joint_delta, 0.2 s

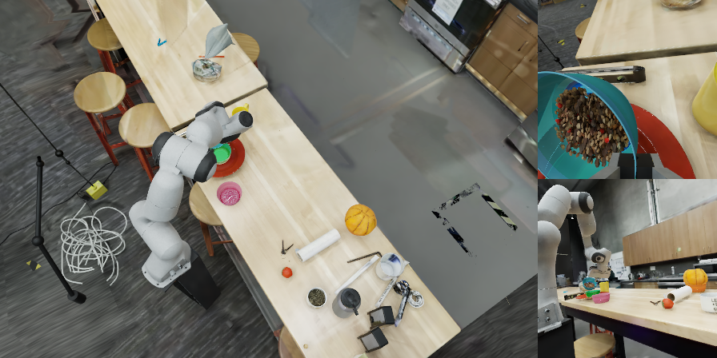R joints -10 27 25 -120 36 147 -44, 567 202 131, 1 52 -86, 95 -28 -16, 1. Camera -101 -624 1684, 35 29 -89, 64 -77 0

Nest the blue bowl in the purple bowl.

R419518576486627523347499
